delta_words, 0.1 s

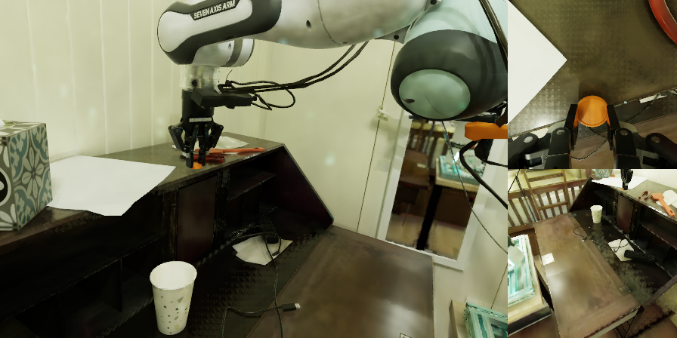R -118 210 726, 0 100 3, 73 -2 68, 30. Camera 495, 3 28 96, 99 -10 0

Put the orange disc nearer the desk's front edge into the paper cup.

R right 8 up 12 near 56 tipnear 1 ccw 2 tipleft 1 close 30
